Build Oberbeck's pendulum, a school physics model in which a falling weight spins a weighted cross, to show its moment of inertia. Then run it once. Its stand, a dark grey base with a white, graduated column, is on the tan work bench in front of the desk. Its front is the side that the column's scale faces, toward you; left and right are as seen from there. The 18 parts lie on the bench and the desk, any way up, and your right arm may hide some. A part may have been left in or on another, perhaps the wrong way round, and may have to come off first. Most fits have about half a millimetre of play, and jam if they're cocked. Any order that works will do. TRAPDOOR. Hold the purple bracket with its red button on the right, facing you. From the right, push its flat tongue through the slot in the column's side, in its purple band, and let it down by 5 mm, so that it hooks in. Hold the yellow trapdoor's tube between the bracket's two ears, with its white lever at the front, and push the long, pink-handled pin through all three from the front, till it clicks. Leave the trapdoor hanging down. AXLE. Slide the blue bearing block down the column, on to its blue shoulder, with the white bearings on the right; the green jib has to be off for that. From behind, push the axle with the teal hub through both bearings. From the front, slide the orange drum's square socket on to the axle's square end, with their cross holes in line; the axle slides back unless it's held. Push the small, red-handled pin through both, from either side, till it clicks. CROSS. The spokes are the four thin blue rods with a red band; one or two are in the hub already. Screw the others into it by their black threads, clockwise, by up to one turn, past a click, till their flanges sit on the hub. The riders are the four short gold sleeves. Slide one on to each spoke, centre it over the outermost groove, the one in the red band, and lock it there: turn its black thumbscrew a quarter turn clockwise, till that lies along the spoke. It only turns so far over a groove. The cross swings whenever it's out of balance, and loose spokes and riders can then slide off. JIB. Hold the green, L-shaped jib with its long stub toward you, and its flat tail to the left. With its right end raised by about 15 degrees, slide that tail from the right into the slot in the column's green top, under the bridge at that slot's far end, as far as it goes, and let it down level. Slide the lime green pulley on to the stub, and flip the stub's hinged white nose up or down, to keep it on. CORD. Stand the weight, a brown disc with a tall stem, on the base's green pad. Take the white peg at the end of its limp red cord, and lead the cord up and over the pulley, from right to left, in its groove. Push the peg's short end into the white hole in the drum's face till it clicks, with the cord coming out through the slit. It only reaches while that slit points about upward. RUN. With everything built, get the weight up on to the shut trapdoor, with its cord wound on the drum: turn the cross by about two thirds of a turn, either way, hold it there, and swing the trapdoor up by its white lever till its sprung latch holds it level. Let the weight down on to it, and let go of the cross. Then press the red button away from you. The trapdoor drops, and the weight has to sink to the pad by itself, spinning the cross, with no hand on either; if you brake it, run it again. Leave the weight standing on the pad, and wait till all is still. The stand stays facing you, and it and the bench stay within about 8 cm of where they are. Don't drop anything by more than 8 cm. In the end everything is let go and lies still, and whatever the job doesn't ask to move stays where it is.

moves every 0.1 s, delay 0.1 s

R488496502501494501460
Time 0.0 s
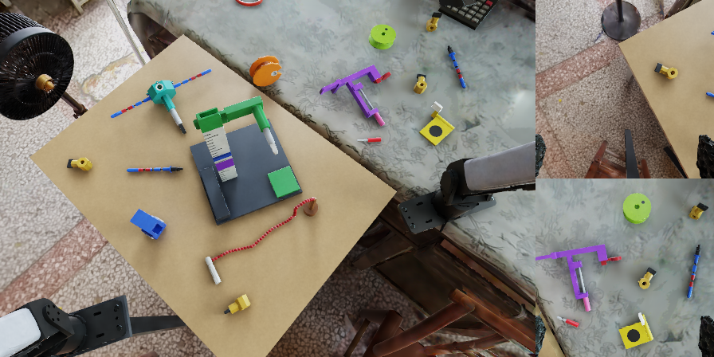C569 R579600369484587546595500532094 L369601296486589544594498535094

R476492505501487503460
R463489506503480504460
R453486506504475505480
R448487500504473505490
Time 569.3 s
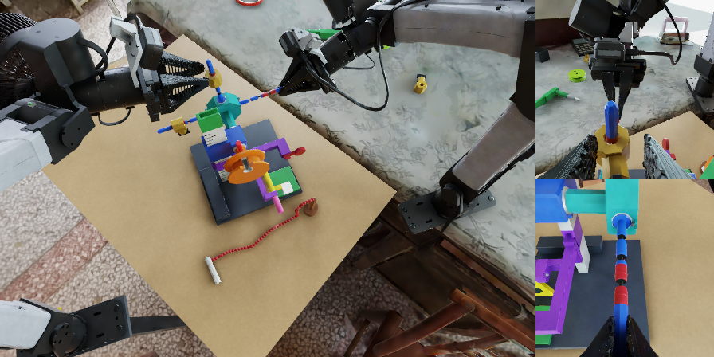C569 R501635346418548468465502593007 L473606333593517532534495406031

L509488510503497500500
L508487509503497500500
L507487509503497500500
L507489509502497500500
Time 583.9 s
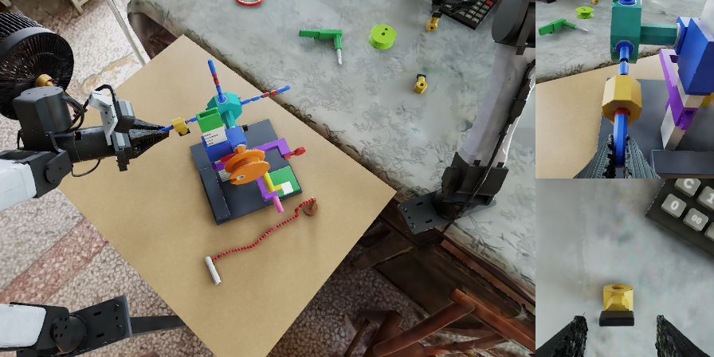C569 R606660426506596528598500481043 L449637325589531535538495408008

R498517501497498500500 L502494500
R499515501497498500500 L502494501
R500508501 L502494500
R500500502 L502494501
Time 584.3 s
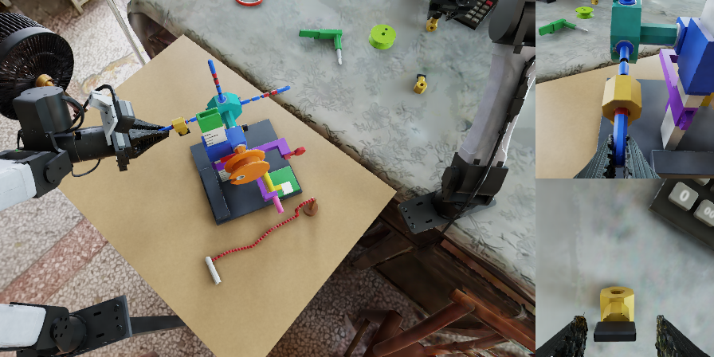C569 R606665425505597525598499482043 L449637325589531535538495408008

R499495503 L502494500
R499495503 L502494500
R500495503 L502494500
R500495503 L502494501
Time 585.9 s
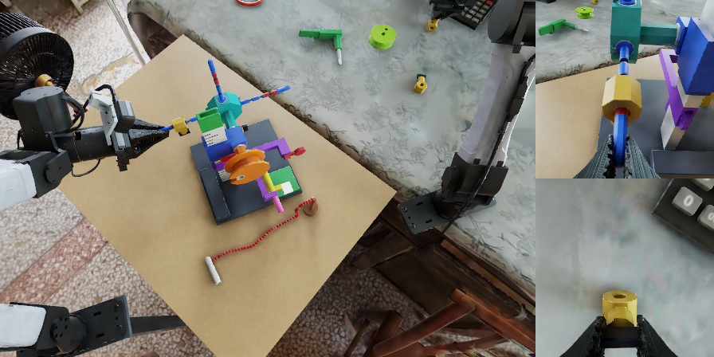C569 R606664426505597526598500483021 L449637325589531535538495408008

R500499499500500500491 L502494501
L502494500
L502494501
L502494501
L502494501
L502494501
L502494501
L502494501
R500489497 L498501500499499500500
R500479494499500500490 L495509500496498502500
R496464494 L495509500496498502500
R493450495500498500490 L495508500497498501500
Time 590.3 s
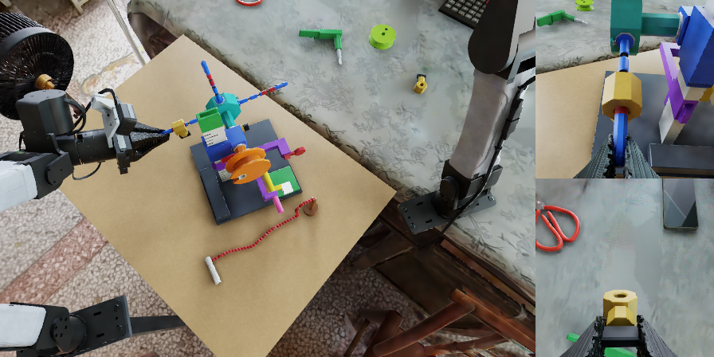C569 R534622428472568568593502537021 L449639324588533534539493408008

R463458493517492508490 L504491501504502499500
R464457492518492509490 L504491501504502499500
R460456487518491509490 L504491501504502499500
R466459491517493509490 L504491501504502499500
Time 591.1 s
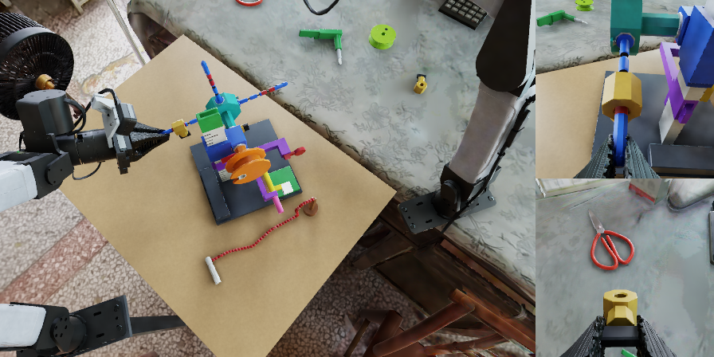C569 R515614418456555571586502551021 L449639324588533534539493408008

R469454485517493511490 L503491501504502499500
R470454482517493512490 L502491502504502499500
R466454475518491513490 L502492502504502499500
R472456482516493512490 L502492502504502499500
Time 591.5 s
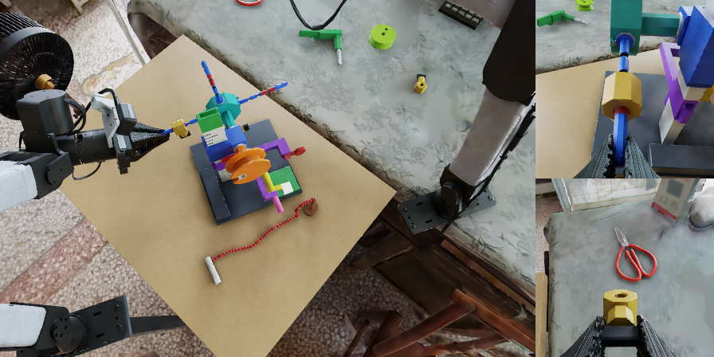C569 R505610410447547571581502559021 L449639325588533535539493408008

R473453480517493513490 L501492501503501499500
R474451478517493513490 L501493501503501499500
R470451470517491514490 L501494501503501499500
R475453477516493513490 L501495500
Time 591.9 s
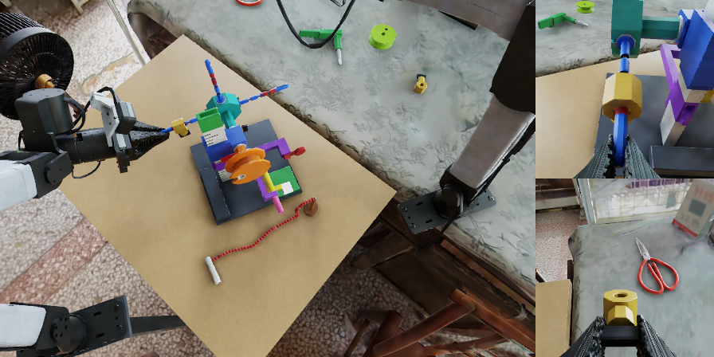C569 R498606402439539569576502565021 L449639325588532535539494408008

R477453476516493514490 L501495500
R479453474516493515490 L501497500
R476453466516491515490 L501498500
R480454473515493514490
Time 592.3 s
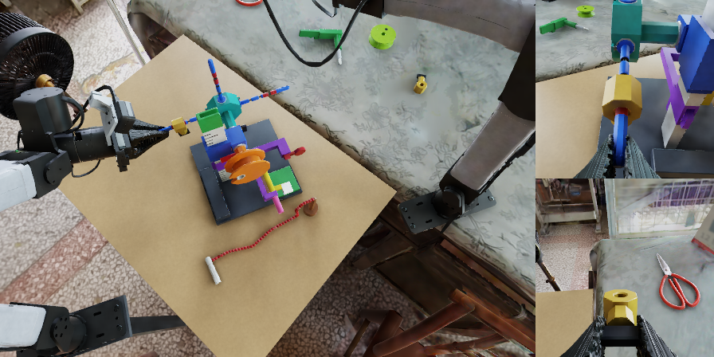C569 R491603394432531566570502571021 L449637325588531535538496408008

R482451472515493515490
R483451469515493517490
R481452461515491517490
R485455469514493516490
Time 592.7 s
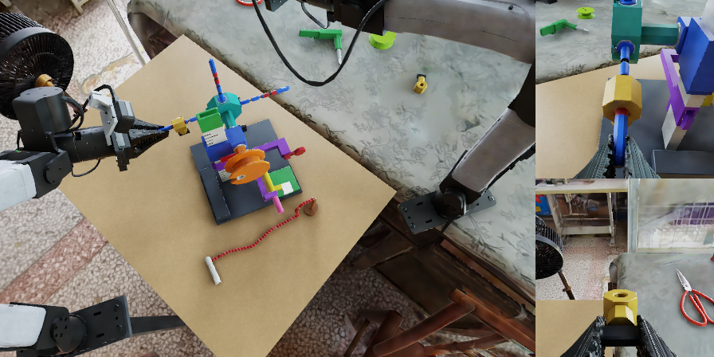C569 R486599384425523562564502577021 L449637325588531535538496408008

R488453469514493517490
R490453466514493518490
R489452457514491519490
R491454466513493517490
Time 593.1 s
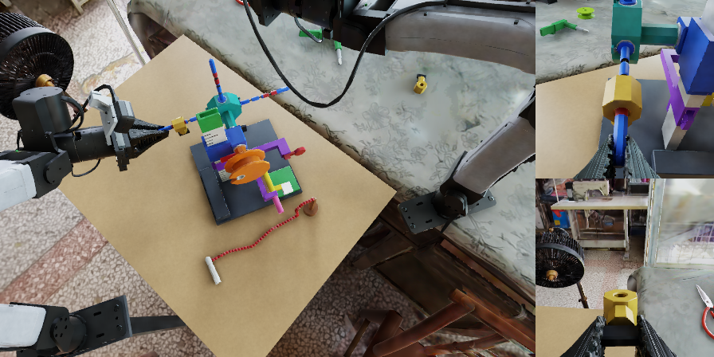C569 R482596376420515558559502581021 L449637325588531535538496408007

R494453466513493518490
R497453464513493519490
R497455454513491520490
R498457464511493518490
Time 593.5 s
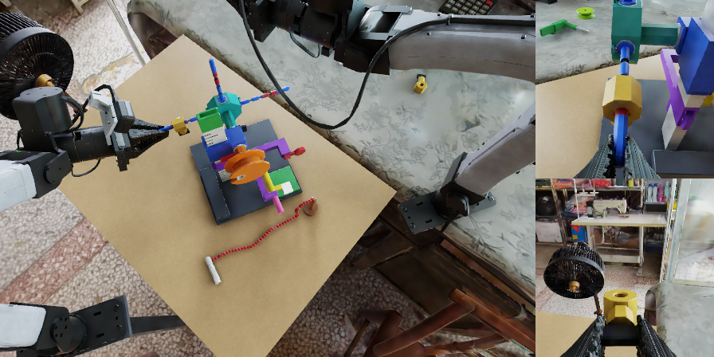C569 R479592363414504551551502586021 L449637325588531535538496408007

R501455464511493519490
R504456462511493521490
R505458452511491522490
R505467450510491521490
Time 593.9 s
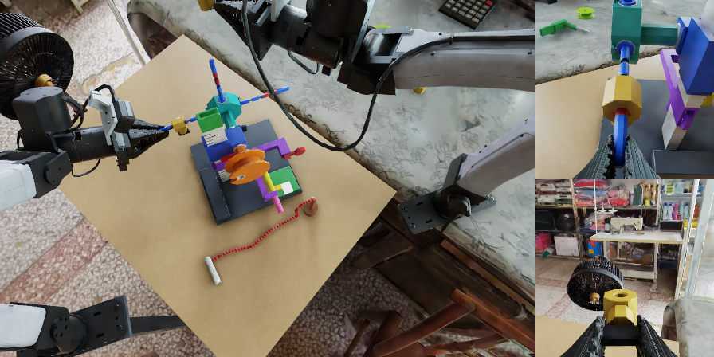C569 R478590354411496545545502590021 L449637325588531535538496408007

R507474455509492519490
R508479462508493518490
R509476474507496516490
R510476482506498515490
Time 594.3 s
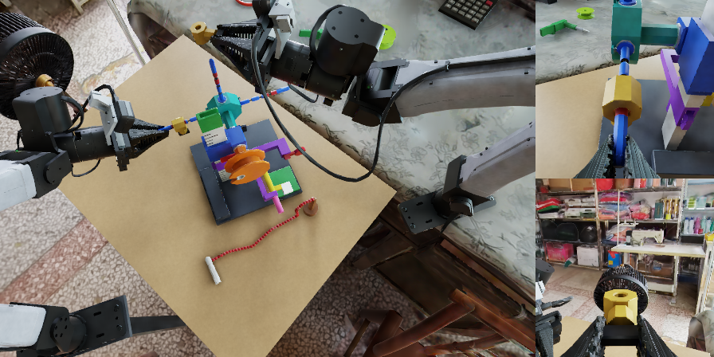C569 R477593340407488534535501594021 L449637325588531535538496408007

R510477486505498514490
R510482486504498513490
R510483487504498512490
R508481489504499512490
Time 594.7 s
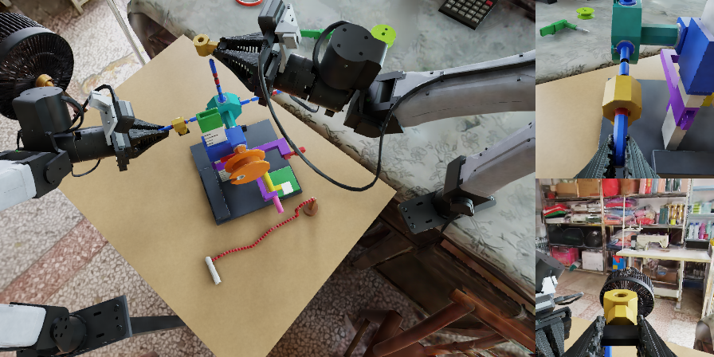C569 R478596337407485533533501594021 L449637325588531535538496408007

R507480492504499511490
R506482493503500511490
R506485495503500510490
R505488495503500509490
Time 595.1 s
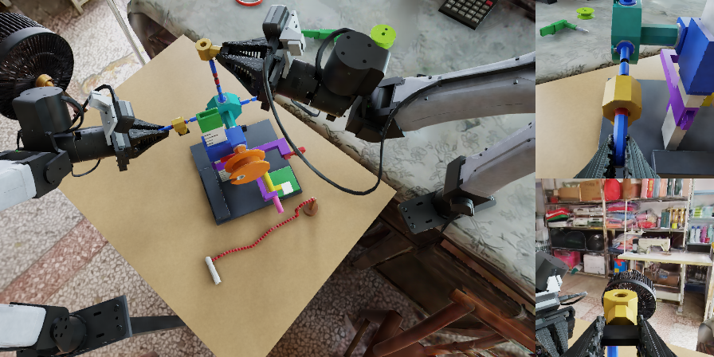C569 R479596336407483532532501595021 L449637325588531535538496408007

R504490496502500508490
R503490497502500508490
R502489497502500507490
R502489497502500507490
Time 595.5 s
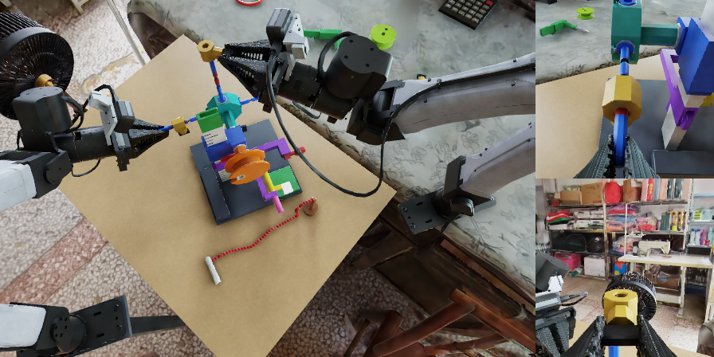C569 R480596336407481532532501595021 L449637325588531535538496408007

R502489497502500507490
R502490497502500507490
R502490497502500506490
R501491497502500506490
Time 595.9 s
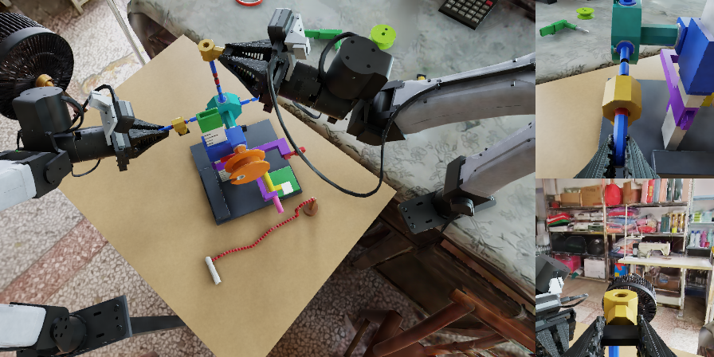C569 R480595336407480532532501595021 L449637325589531535538496408007

R501492498501500505490
R501494499501500504490
R501496500
R500497500
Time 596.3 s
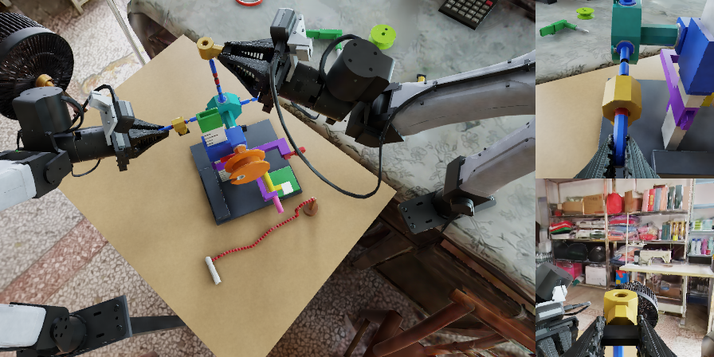C569 R480593335408475531532501595021 L449637325589531535538496408007

R500500501
hold
R499502501
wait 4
R500503501
R501505500499500498490
R501506500
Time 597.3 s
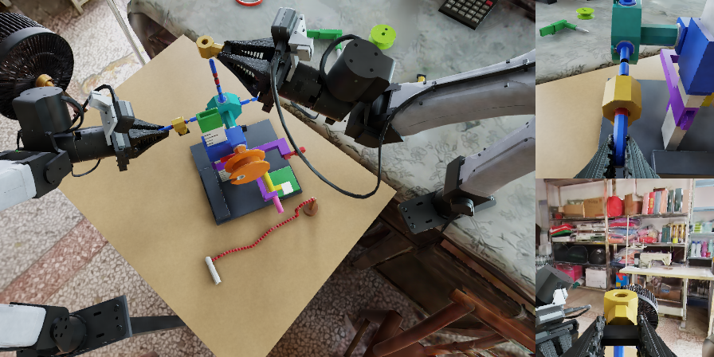C569 R480593335408475531532501595021 L449637325589531535538496408007

R501508500
R502509500
R502509500500500498490
R501506500
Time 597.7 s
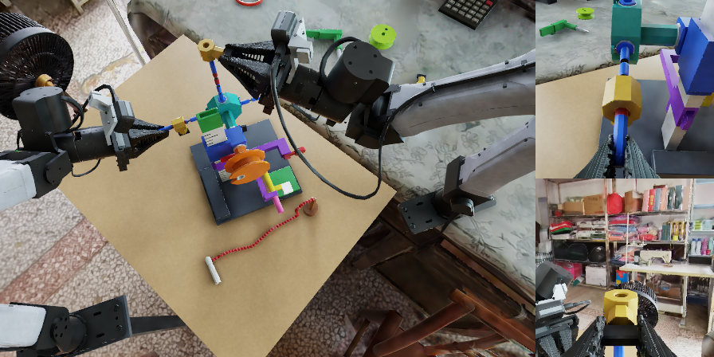C569 R480596335408477531532501595021 L449637325589531535538496408007

R501503500
hold
hold
hold
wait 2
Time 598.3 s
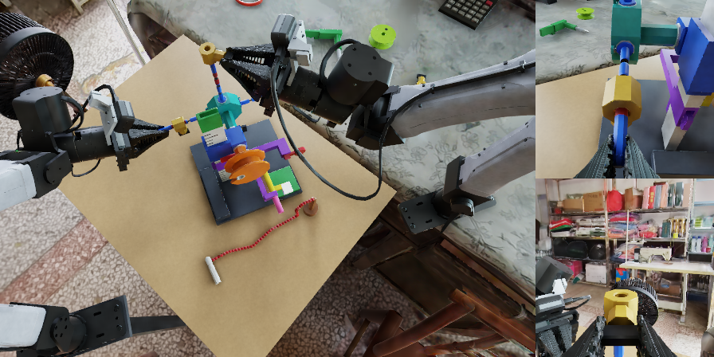C569 R480596335408477531532501595021 L449637325589531535538496408007

hold
hold
R501501499
R501503499501500501490
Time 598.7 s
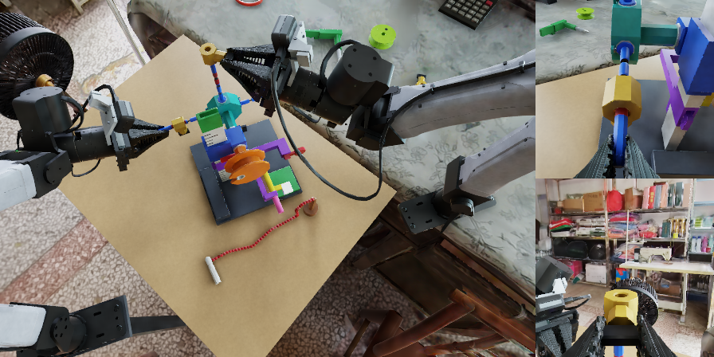C569 R481597335408477531532501595021 L449637325589531535538496408007

R501502499
hold
hold
hold
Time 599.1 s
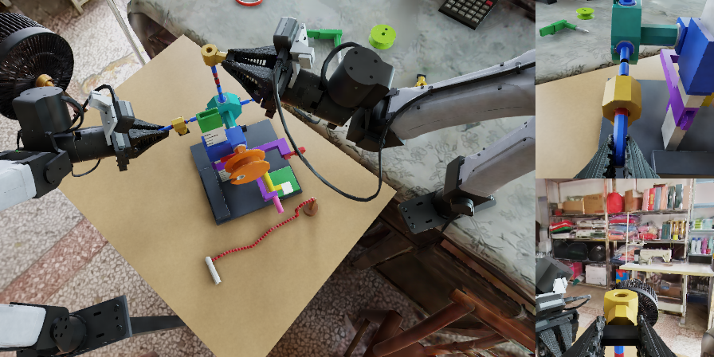C569 R481597335408476531532501595021 L449637325589531535538496408007

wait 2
R499502499501500499490
R499503499502500498490
R499503499
R499504499
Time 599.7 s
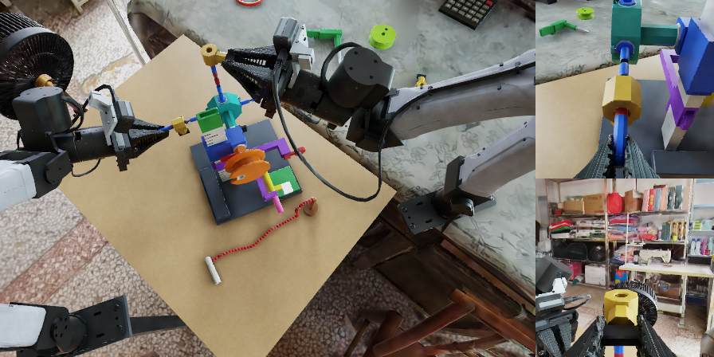C569 R481597335408476531532499595020 L449637325589531535538496408007

R499506499
R499507499
R499508499
R499507499
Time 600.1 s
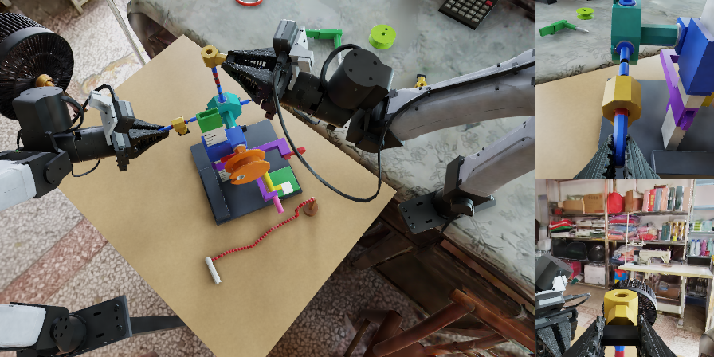C569 R481598335408476531532499595020 L449637325589531535538496408007

R500505499
R500504500
R500506500
R500507499
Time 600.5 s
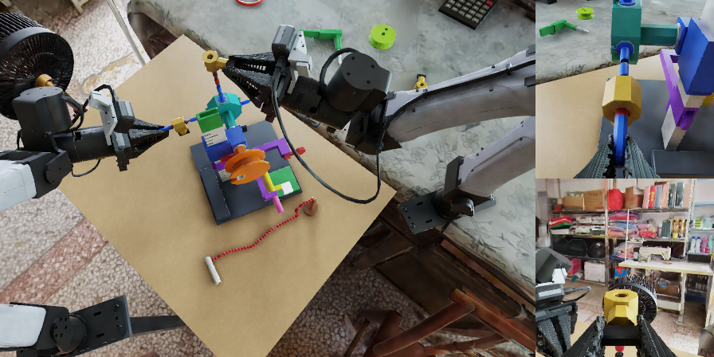C569 R481601335408477531532498595020 L449637325589531535538496408007

R500508499
R500508500
R500505500
R500506500
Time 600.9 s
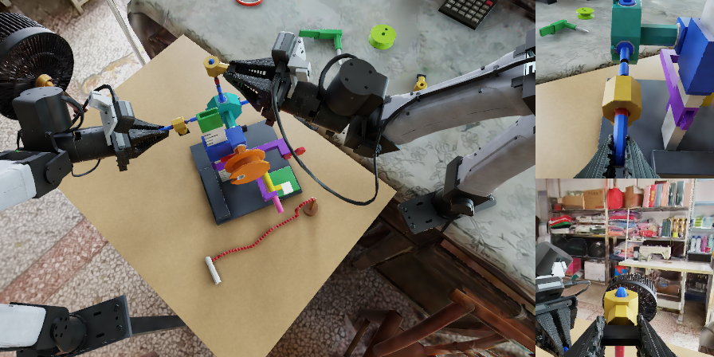C569 R481604334407478531532498595020 L449637325589531535538496408007

R500506500
R500505500
R500506500
R501506500
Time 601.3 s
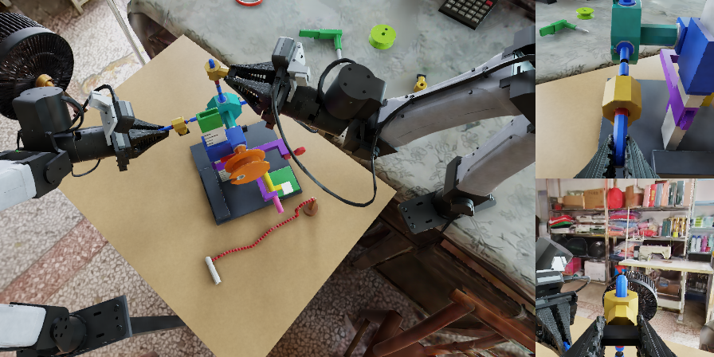C569 R481606334407477530532498595020 L449637325589531535538496408007

R500506500
R500504500
R501501500
R501500500
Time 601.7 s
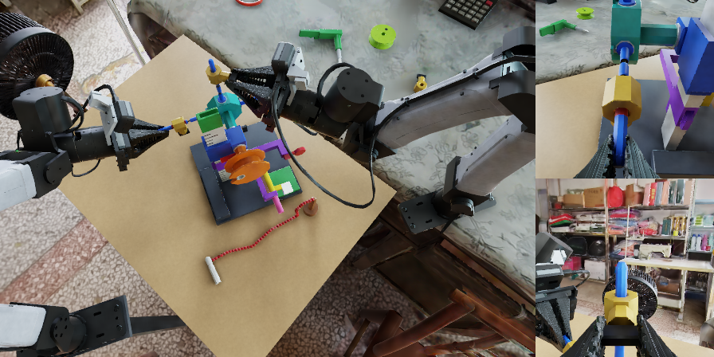C569 R481608334407478530532498595020 L449637325589531535538496408007

hold
hold
hold
R499502500498500496509
R498505500496500492500
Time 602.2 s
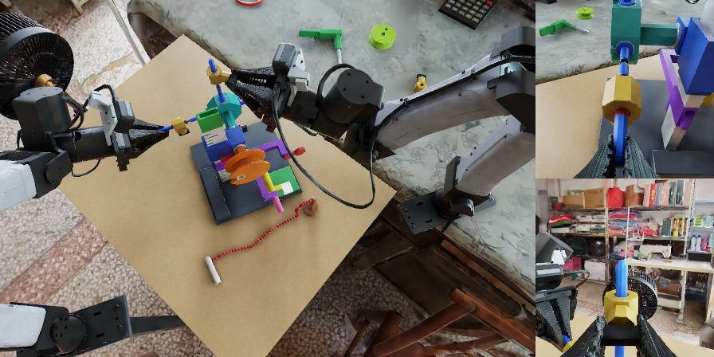C569 R481608334407478530532498595021 L449637325589531535538496408007

R498509500495500488500
R498507500494500486500
R499500500494500485500
R500493500494500485500
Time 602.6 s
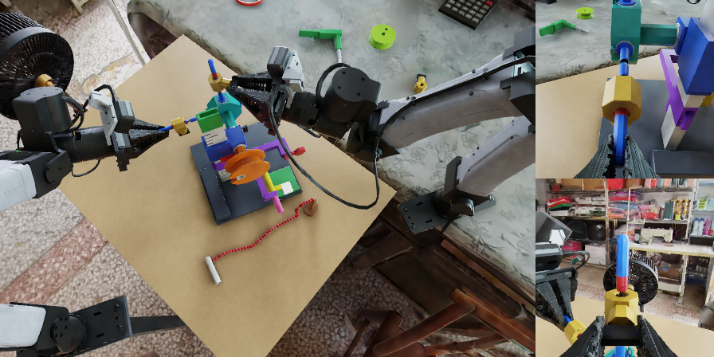C569 R481612334405490531531498595021 L449637325589531535538496408007

R500491500493500484500
R500488500494500484500
R500488500495500489500
R501488500497501493500
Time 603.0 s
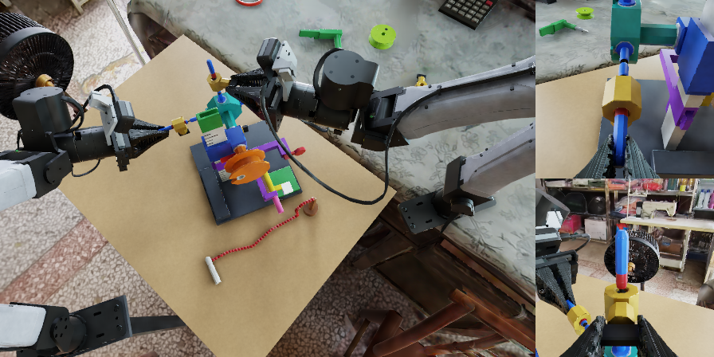C569 R480612334405506531531499595021 L449637325589531535538496408007

R502487500
R502487500
R502486501
R502486500
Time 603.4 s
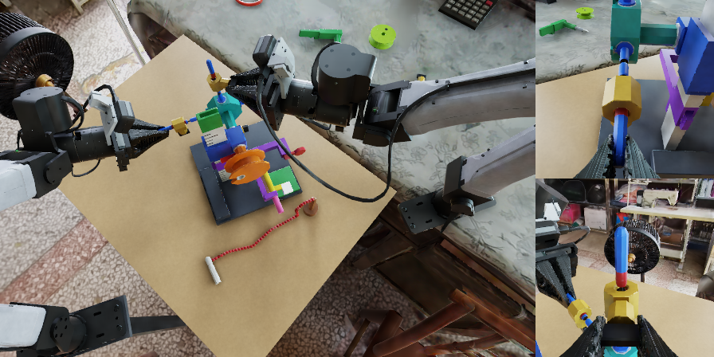C569 R480612334405509531531499595021 L449637325589531535538496408007

R502487500
R502487501
R501487500501500504500
R500486500501500504500
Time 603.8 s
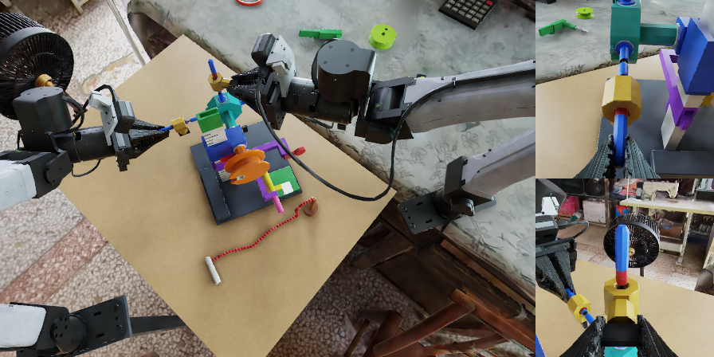C569 R481612334406513531531499595021 L449637325589531535538496407007

R500486500501500505500
R500487500501500505500
R500487501501500505500
R500487501501500505500
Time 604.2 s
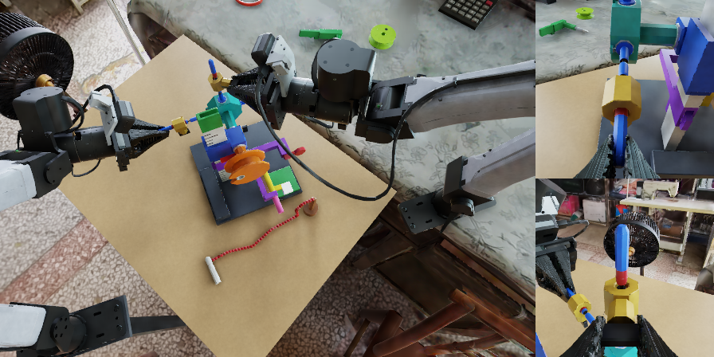C569 R481612334406513531531499595021 L449637325589531535538496407007

R500487500501500505500
R500488501501500505500
R500488501501500504500
R499489501501500504500
R499489501501500504500
R500494501502500507490
R500499500503500510490
R500502500503500512490
R499504501503500512490
R499507501503500511490
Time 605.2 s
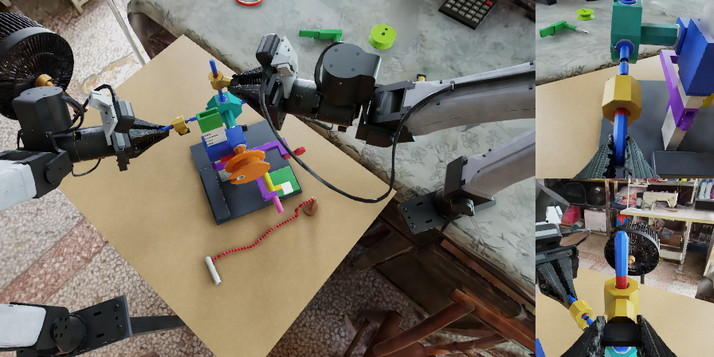C569 R481611334405505531531499595020 L449637325589531535538496407007

R499509501503500510490
R499524500
R497541501497500494490
R497540501497500492490
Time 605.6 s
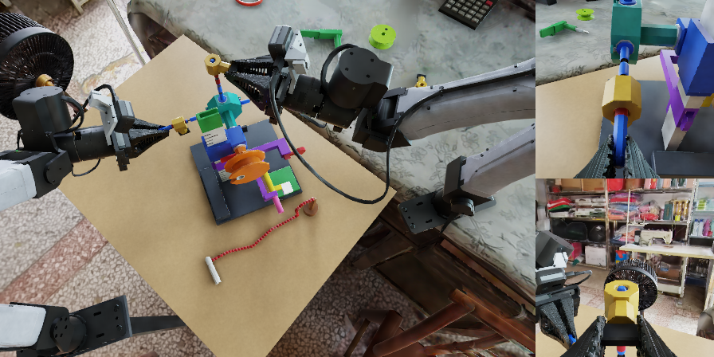C569 R481602334406487531531499595020 L449637325589530535538496407007

R497539501496500491490
R497538501496500490490
R497536501496500489490
R497535501496500489490
R497534501496500488490
R497534501496500488490
R497534501496500488490
R497534501496500488490
R497534501496500488490
R497534501496500489490
R497533501496500489490
R497533501496500489490
R497533501496500489490
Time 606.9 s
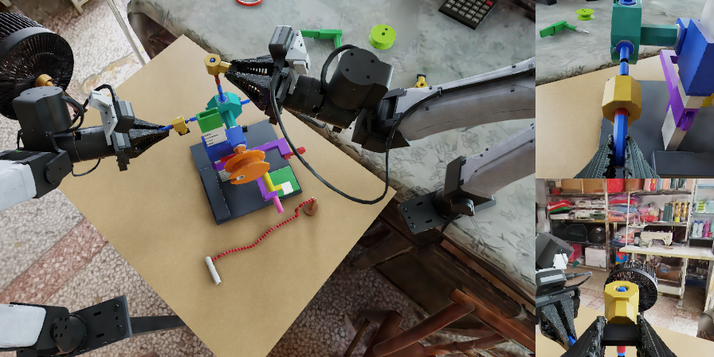C569 R481602334406487531532499595020 L449637325589531535538496407007

R497531500496500490490
R498526500497499492490
R498520500498499494490
R499514499499499496490
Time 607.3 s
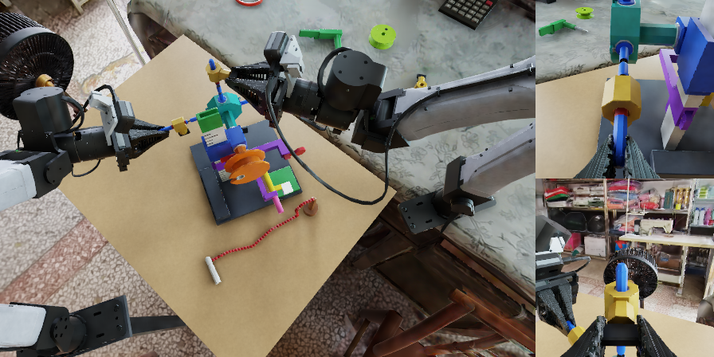C569 R481608334405495532532500595020 L449637325589531535538495407007

R500507499
hold
hold
hold
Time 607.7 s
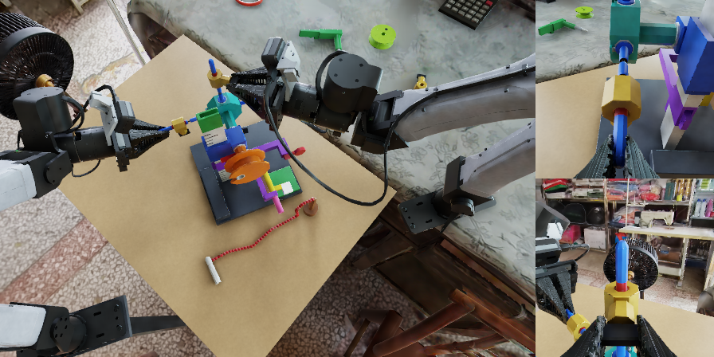C569 R481610334405497532532500595020 L449637325589531535538495407007

hold
R500498499
R500497499
R500496499
R500494499
R499495499
R499495499
R499495499
R500495499
R499495499
R500495499
R500495499
R500495500
R500495500
R499495499
R499495498
R499495499
R500495500
R500495500
R500495499
R500494500
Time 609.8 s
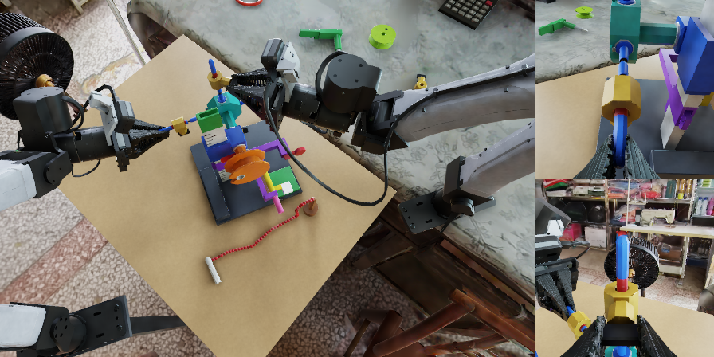C569 R481611334405498531531500595020 L449637325589531535538495407007

R500494500
R500494500
R500494499
R500495500
